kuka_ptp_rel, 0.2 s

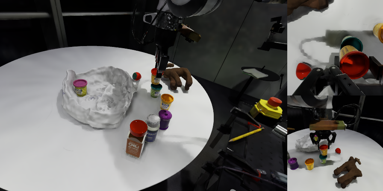R joints 16 17 -14 -130 5 148 -42, 531 17 117, -1 -3 -100, -66 75 -1, 50. Camera 278 477 366, 45 -68 -58, -77 -63 14

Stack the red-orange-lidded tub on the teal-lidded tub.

PTP_REL {A1 0.03, A2 -0.03, A3 0.02, A4 -0.11, A5 -0.01, A6 0.07, A7 0.05}
GRIP(10.2)
